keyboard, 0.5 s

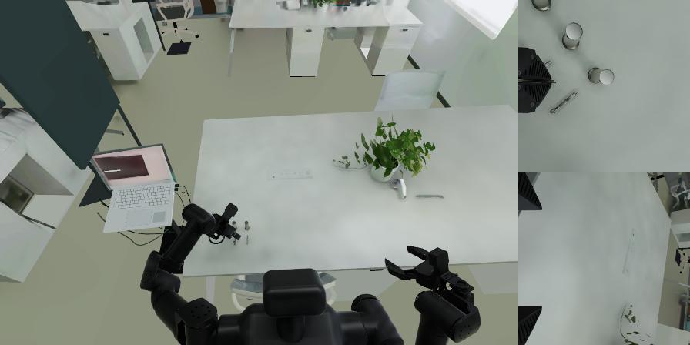R 501 962 385, -34 59 73, 91 0 42, 108. L -141 1182 568, 25 95 20, 79 -8 -61, 3. Camera 1234, -2 77 64, 100 3 0

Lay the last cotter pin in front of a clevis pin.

L> a45 w1 k1 q21 l5 x3
